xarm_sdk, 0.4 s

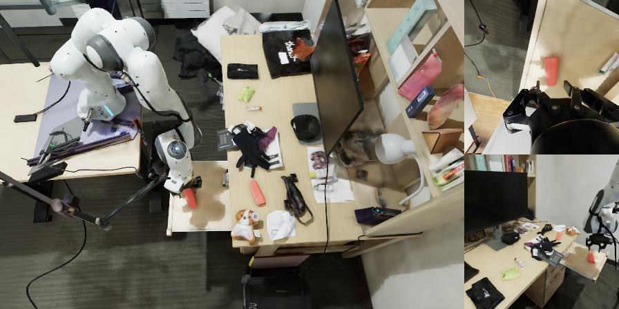R 338 -456 9, -2 -12 -99, 97 24 -5, 64. Camera 475 -904 1275, 6 44 -90, 99 -10 1
arm.set_servo_cartesian([338.4, -455.7, 8.7, -177.1, 6.6, 104.5])
arm.set_gripper_position(619)

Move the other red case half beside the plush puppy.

arm.set_servo_cartesian([338.5, -445.7, 16.2, -179.0, 6.9, 105.1])
arm.set_gripper_position(617)
